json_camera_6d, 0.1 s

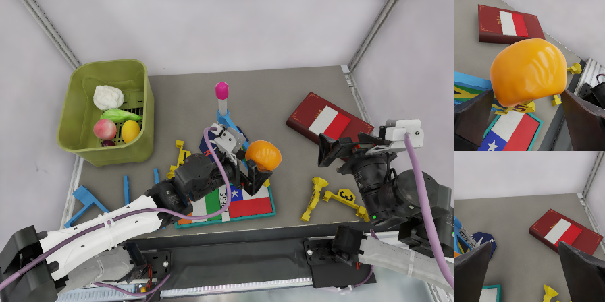R 258 -32 528, -7 -86 50, 100 -3 9, 89. L 75 30 623, 81 -44 39, 58 51 -63, 89. Camera 816, -1 -45 -89
{"right": {"position": [0.258, -0.032, 0.528], "rotation": [0.058, -0.502, -0.863, 0.996, -0.033, 0.086], "gripper": 0.089}, "left": {"position": [0.075, 0.030, 0.623], "rotation": [-0.079, -0.739, -0.669, 0.579, 0.512, -0.635], "gripper": 0.089}}

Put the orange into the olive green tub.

{"right": {"position": [0.258, -0.032, 0.528], "rotation": [0.058, -0.502, -0.863, 0.996, -0.033, 0.086], "gripper": 0.089}, "left": {"position": [0.083, 0.011, 0.610], "rotation": [-0.132, -0.722, -0.679, 0.567, 0.507, -0.649], "gripper": 0.089}}
